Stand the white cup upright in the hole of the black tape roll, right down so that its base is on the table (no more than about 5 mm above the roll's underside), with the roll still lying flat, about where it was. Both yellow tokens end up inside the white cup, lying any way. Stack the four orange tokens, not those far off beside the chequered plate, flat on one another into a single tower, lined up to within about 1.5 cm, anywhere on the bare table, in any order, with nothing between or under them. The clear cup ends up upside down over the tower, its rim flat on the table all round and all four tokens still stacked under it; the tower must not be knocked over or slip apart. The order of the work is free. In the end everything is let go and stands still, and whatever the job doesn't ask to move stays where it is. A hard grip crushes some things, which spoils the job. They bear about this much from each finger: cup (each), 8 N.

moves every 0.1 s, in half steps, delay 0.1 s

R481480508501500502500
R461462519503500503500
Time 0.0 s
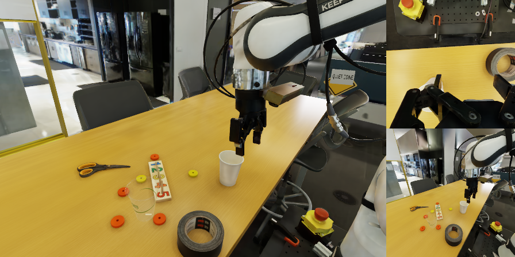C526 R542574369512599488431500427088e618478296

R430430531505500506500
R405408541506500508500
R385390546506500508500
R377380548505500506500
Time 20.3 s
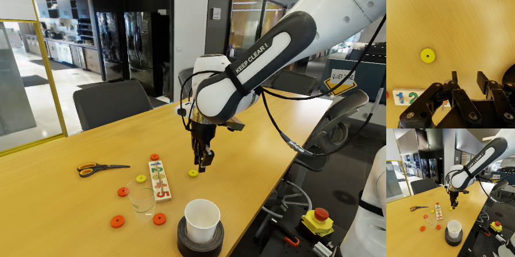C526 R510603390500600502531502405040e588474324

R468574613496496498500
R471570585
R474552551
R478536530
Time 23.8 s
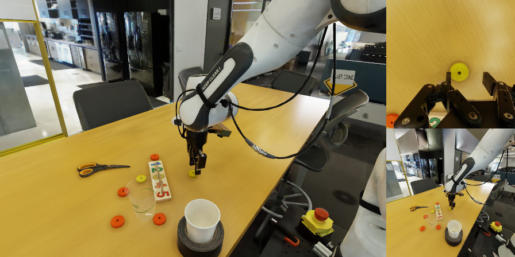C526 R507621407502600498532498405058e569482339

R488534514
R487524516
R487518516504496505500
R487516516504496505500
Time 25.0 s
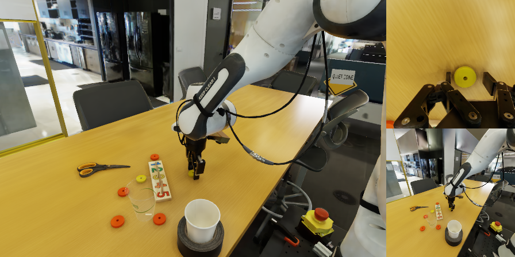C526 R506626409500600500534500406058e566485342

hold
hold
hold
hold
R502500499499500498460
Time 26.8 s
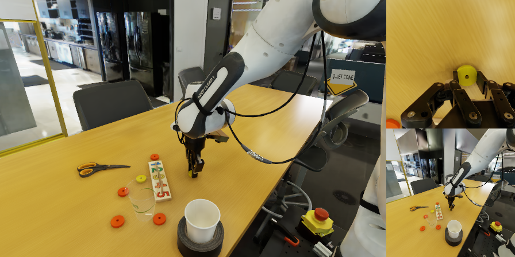C526 R505624409501600499534499406036e568484341

R507370448
R512366400
R518374360
R526400325
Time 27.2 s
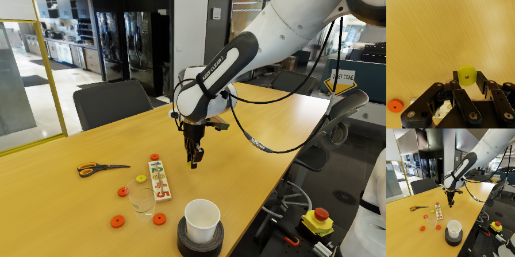C526 R504608401501600498535498406036e576479333

R532418310506504501490
R537432306506504501490
R539436309506504501490
R540438314506504501490
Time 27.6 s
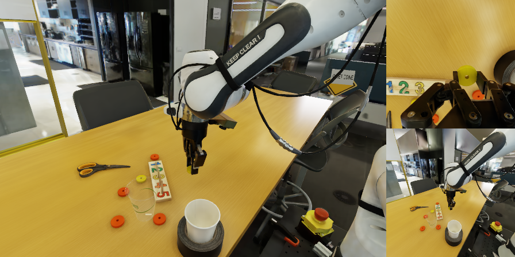C526 R504598378501600497535497406036e589474321

R541440318507504502490
R538454331505506503490
R536470343504506505490
R531500385504506505490
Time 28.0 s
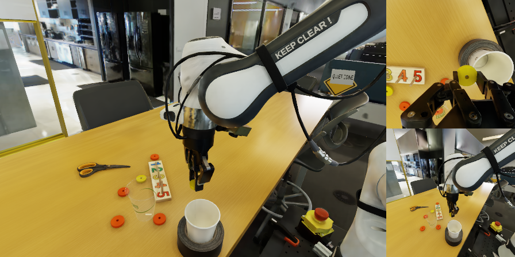C526 R507590349503600499536498407036e605474310

R527526425504506505490
R523530461501506504490
R513524484502506506490
R505512493502506506490
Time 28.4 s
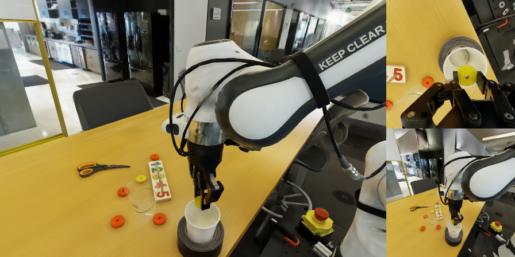C526 R510593340504600499536498407036e610474306

R501506494503506507490
R499504496503506507490
R499504496503506507490
R501502494502504506490
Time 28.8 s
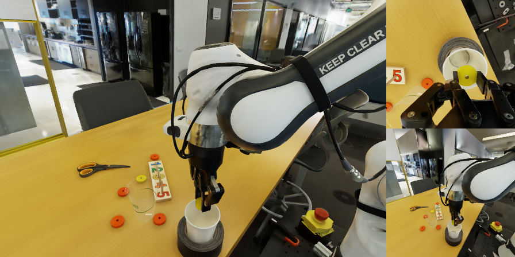C526 R510593340503600499535498406036e611474306

R503500495
R502498496
hold
hold
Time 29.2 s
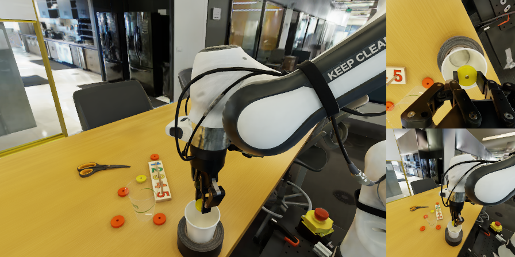C526 R510593339500600500533500406036e612475306

hold
hold
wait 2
R501522502
R500544503
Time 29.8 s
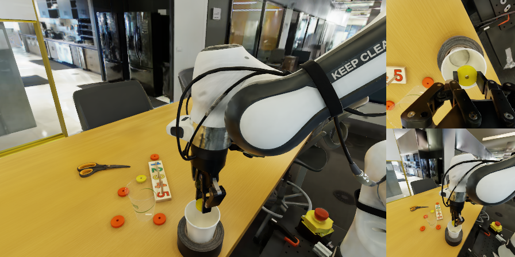C526 R510593339500600501533501406036e612475306

R500564503
R498576501
R498572501
R496564501
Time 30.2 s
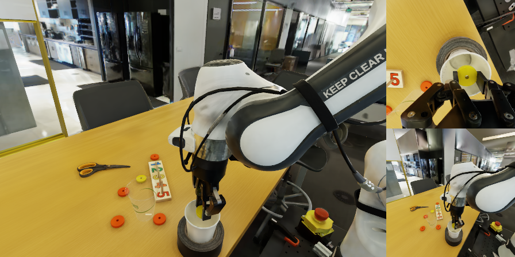C526 R511600339499600501533501406036e609474307

R496548501
R494536502
R494522502
R496514501
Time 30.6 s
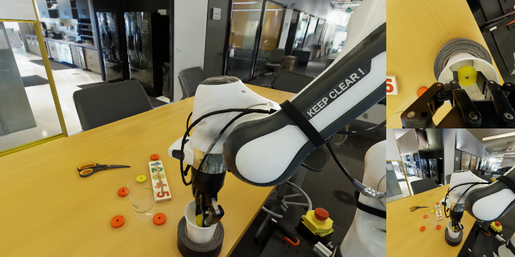C526 R511607339500600500533500406036e604473310

R497508503
R497506503
R497506503
R497506503
R497506503
R497504503
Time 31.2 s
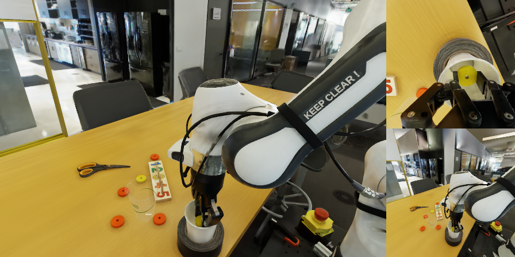C526 R511608339500600500533500406036e602473310

R497502503
R497500503
R497498503
R497496503
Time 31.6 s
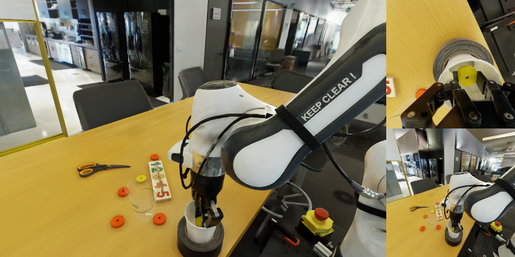C526 R510609339500600500533500406036e602473310

R497498503
hold
hold
hold
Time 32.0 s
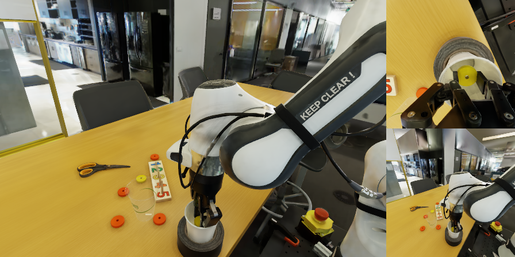C526 R510608339500600500534500406036e601473310

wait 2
R503498503500500500514
R503498503500502500506
R501498502500500500506
hold
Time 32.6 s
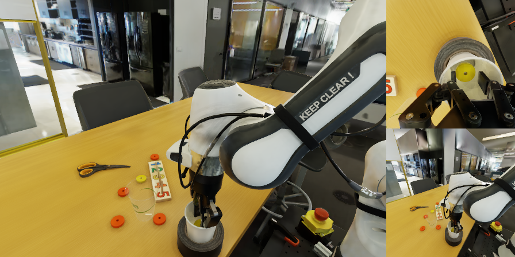C526 R510608340500600500533500406042e601473310

hold
hold
hold
hold
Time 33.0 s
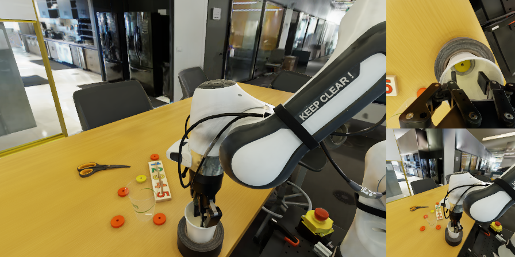C526 R510608340500600500533500406042e602473310

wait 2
R502472499
R502444499
R500402500500504500500
R498368501500508500500
R477382513501538502500
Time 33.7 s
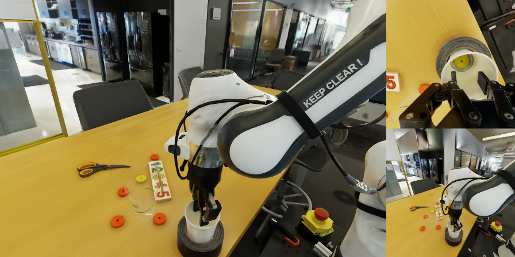C526 R509599340501600500533499406042e605474308

R458410521500566503500
R441454529498588501500
R431488530496598498500
R421508530495602497500
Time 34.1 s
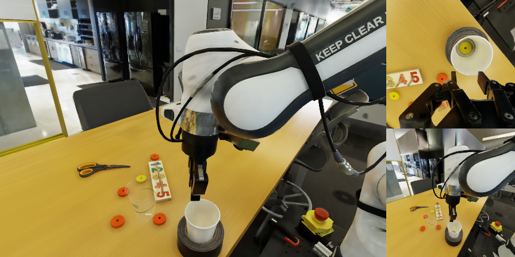C526 R503587344498600502504502400042e609474306

R414516528492602496500
R409518530493604498500
R405518532493604498500
R405516535496604498500
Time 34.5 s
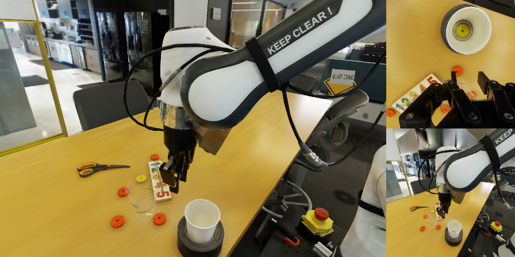C526 R493587349499600501454501411042e597473309

R406516537496604498500
R406516537496604498500
R408516535496604498500
R413526532496596498500
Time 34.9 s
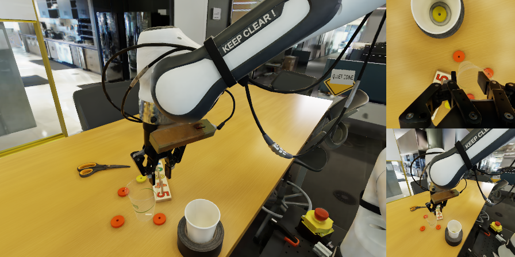C526 R480588355499600501413499451042e584474317

R420536528496590498500
R443550518496564495500
R461562509496540495500
R476550502497522497500
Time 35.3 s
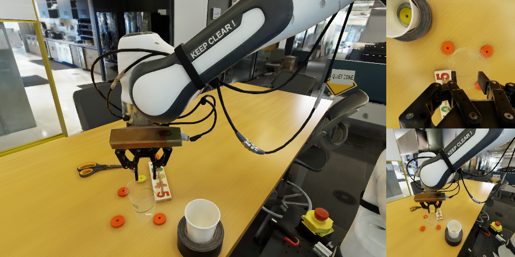C526 R472592359499600501402499483042e576476323

R483532498497512500500
R486516496498508501500
R488508497
R489506496
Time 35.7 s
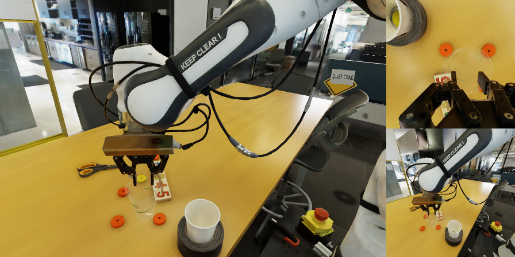C526 R471596360501600500401501488042e572478326

R491506495
R492508496
R492508496
R496506498
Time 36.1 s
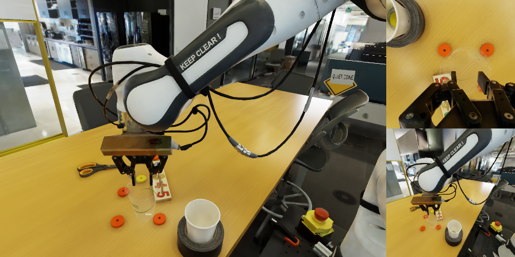C526 R470596359500600500401500490042e572478326

R496502498
R499500498
hold
hold
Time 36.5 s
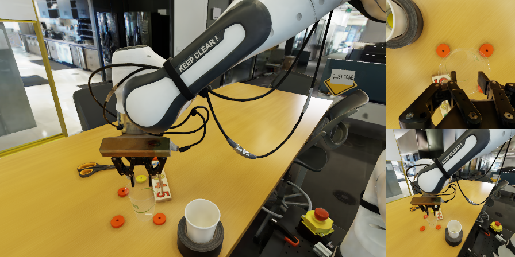C526 R469597359500600499400500490042e571478327

hold
R502512499500500500510
R501524502500500500510
R503534503500500500506
R503536503
R505534503
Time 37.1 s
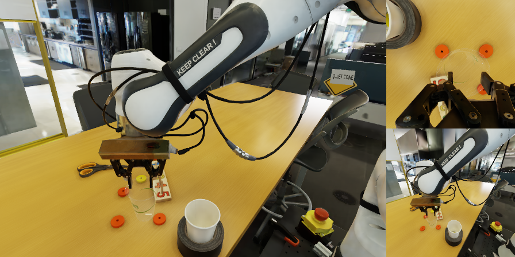C526 R468599359500600499400500490052e570479327

R508532504
R510532502
R510530502
R511526504
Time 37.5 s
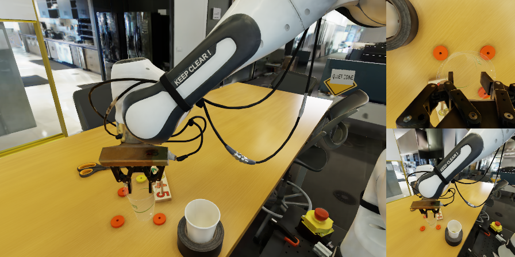C526 R468604359500600499400500490051e568480329

R512522503
R512518503
R512516503
R514514504
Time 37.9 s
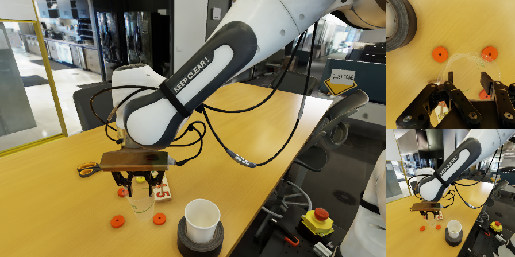C526 R468607359500600498400500490051e567481330

R515514503
R515518503
R517520502
R516522500
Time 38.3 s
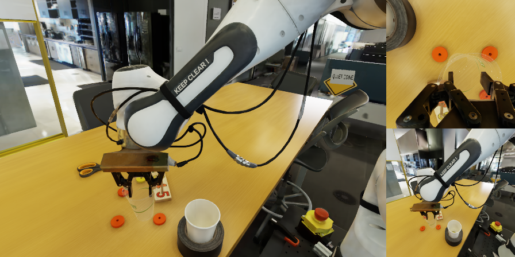C526 R468607359500600499400499490051e566481330

R516522500
R516524500
R516524500
R517526499
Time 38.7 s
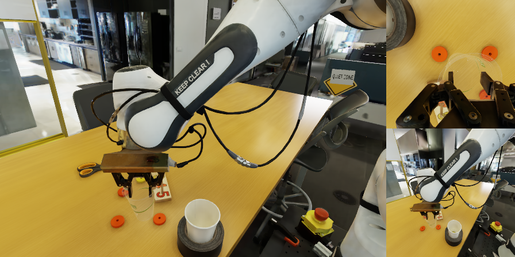C526 R468607359499600499400499490051e566481330

R517526499
R517528499
R517528499
R517530499
R517530499
R519530498
R519530498
R519530498
R519532498
R519532498
R519534498
R500500500500500500500
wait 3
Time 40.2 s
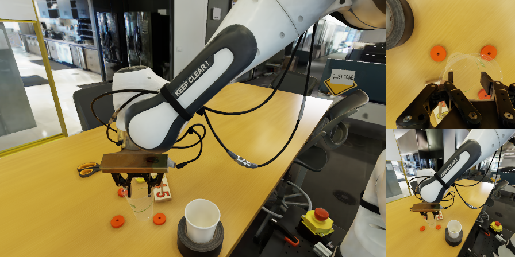C526 R467607359499600500401499490051e566481330

hold
hold
hold
hold
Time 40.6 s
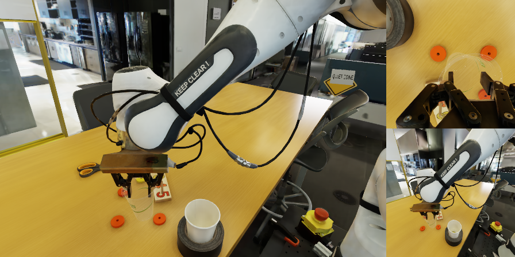C526 R467607359499600500400499490051e566481330

R503474500
R503446500500500497500
R506402501
R513364500497502497500
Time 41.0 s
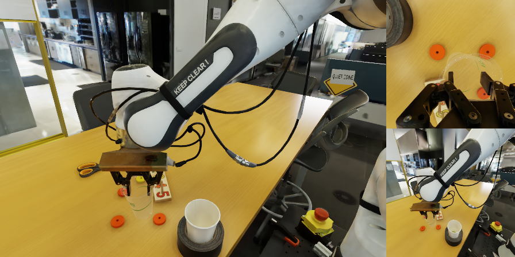C526 R466605360498600500400498491051e567480329

R539346517489506496500
R569346535482510497500
R604394565472516497500
R627442585465520498500
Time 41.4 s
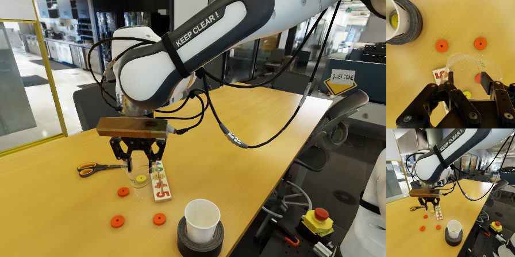C526 R470586364499600496400499497051e574477326

R638490595460522499500
R642520594458522503500
R639534586458524505500
R635534582458524505500
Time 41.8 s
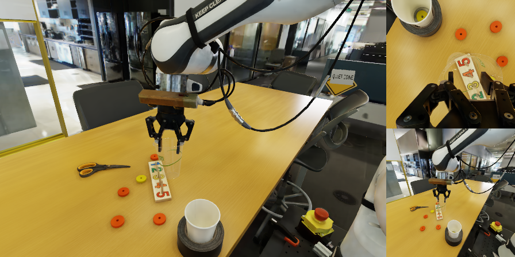C526 R489583381497598478401500512051e580476327

R629534581458524508500
R625532582458524511500
R619534584457524514500
R615532589458524515500
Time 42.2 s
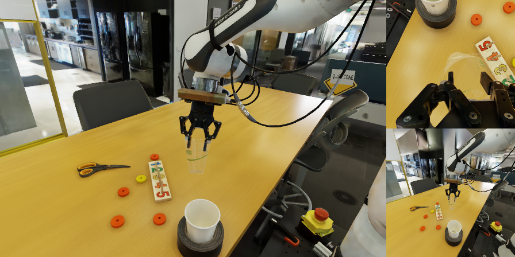C526 R512590397488590459405501530051e582478336

R605540590460522517500
R597550589461520519500
R564552570454512522500
R534550555447504527500
